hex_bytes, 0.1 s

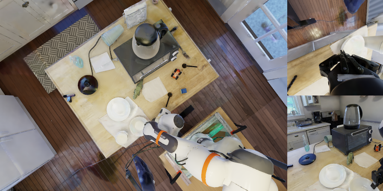R 38 1085 -150, -43 89 -15, -84 -46 -28, 3. Camera 1126, 1 100 4, 100 -1 0

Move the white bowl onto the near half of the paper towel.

800800800800800800F7F
